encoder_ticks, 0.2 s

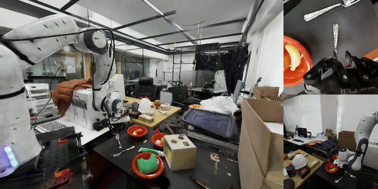R joints 14 54 7 -117 -24 169 -37, 474 215 60, -3 -1 -100, -97 23 2, 32. Camera 169 -561 548, 56 81 -20, 82 -57 0
2203,2657,2123,712,1771,3967,1632,32

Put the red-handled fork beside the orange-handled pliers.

2227,2709,2102,755,1768,4002,1642,32
